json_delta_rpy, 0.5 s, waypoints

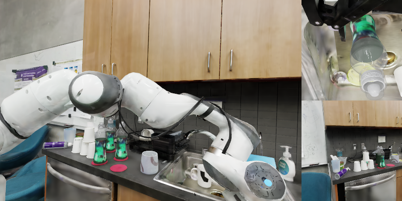R 500 -680 166, 85 -7 -52, 8 100 1, 88. Camera -163 -563 499, 91 41 0, 41 -91 4

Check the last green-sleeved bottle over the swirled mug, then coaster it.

{"arm": {"position": {"x": 63.7, "y": -6.7, "z": -39.7}, "rotation": {"roll": -0.3, "pitch": 0.3, "yaw": -0.2}, "grip": 1.00}}
